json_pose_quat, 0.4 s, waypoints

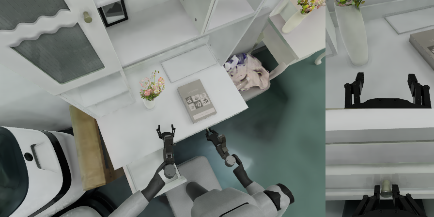R 387 -248 -94, 94 0 -34, 0 -100 0, 19. L 506 51 159, 90 -34 -28, -36 -93 -5, 71. Camera 354 155 1200, 24 -12 -96, -42 -91 1
{"right": {"position": [0.387, -0.248, -0.094], "rotation": [0.001, -0.818, 0.000, -0.576], "gripper": 0.019}, "left": {"position": [0.506, 0.051, 0.159], "rotation": [0.091, 0.785, -0.162, 0.591], "gripper": 0.071}}

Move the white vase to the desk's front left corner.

{"right": {"position": [0.395, -0.247, -0.094], "rotation": [0.001, -0.818, 0.001, -0.575], "gripper": 0.015}, "left": {"position": [0.542, 0.085, 0.166], "rotation": [0.082, 0.757, -0.113, 0.639], "gripper": 0.072}}
